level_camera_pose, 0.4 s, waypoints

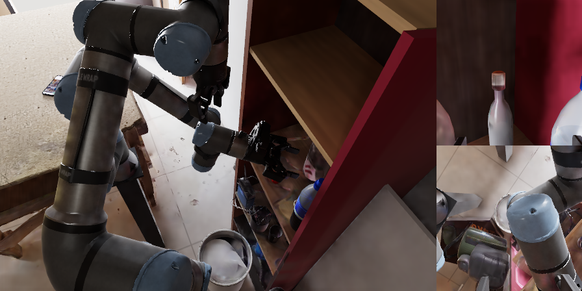R -22 542 514, -1 100 0, 53 0 85, 64. L 237 759 504, 95 27 -18, -18 -1 -98, 88. Camera 1194, 0 80 60, 100 0 0
R495636379499600500553500585064 L559690376595527482482499402088

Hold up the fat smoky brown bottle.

L571702397592526527528500404088
